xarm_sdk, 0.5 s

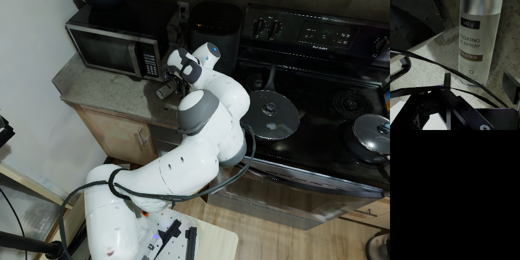R 660 134 80, 1 62 -78, -39 -72 -58, 68. Camera -63 -241 892, 52 17 -83, 32 -95 0
arm.set_servo_cartesian([659.7, 133.7, 79.6, -143.4, 13.4, -18.6])
arm.set_gripper_position(658)

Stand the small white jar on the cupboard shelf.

arm.set_servo_cartesian([666.8, 149.9, 63.0, -152.8, 15.1, -19.8])
arm.set_gripper_position(666)
